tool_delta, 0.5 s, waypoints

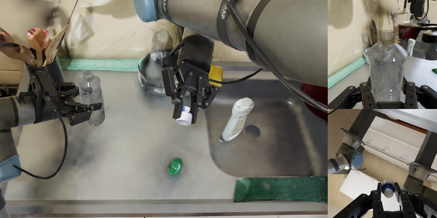R 78 544 372, -17 25 -95, 89 46 -4, 33. L -152 722 543, 80 35 49, 53 -1 -85, 59. Camera 830, 5 81 58, 100 -6 0

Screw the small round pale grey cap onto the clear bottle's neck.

R500500500500500500467 L503512498501501501460
